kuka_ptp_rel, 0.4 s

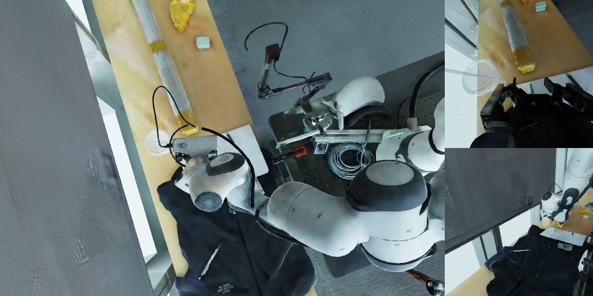R joints 21 66 -40 -97 -6 157 -68, 632 -277 77, 0 -63 -78, -97 19 -15, 75. Camera 588 -75 1076, -5 -15 -99, -95 32 0

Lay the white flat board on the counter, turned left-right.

PTP_REL {A1 4.78, A2 2.29, A3 -1.52, A4 4.30, A5 5.32, A6 -8.34, A7 14.74}
GRIP(74.1)
